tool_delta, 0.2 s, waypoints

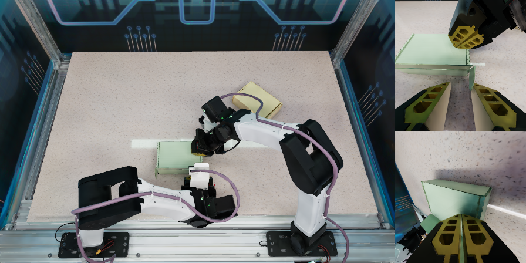R -4 898 446, -57 82 -2, 82 57 3, 0. L 5 911 355, -3 58 82, 100 1 3, 34. Camera 951, 0 86 50, 100 0 0

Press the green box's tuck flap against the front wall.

R500502504499499501500 L493507485500500500501
